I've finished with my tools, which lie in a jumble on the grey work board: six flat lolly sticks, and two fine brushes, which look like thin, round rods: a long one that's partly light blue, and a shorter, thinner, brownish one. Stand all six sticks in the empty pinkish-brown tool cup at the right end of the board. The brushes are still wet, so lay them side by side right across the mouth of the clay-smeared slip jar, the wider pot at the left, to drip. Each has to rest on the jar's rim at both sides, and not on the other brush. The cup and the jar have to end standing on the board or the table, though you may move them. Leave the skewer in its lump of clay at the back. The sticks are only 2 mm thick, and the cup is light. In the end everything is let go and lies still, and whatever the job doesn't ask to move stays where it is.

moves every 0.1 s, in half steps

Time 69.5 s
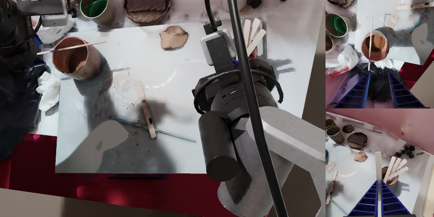C573 R483679304477569568595500531007e550613221 L396677311500600500523500403040e353582272

R502498504
hold
hold
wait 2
R507500520510500503493
R516498543520500507493
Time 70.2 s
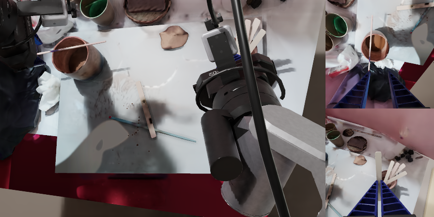C573 R484678308476565572595500532007e549613220 L396677311500600500523500403040e353582272

R521504547520502507493
R521504547520502507493
R510514533520500507493
R503528520518500505493
R500550504512502505493
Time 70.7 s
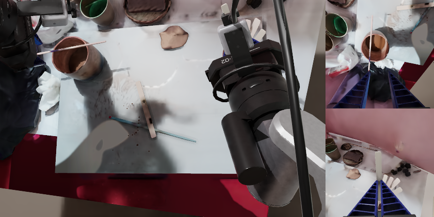C573 R486681317472549583595499532007e545617214 L396677311500600500523500403040e353582272

R504562496508502504493
R507564490
R507558490
R502534494498502500514
R504522494498502500514
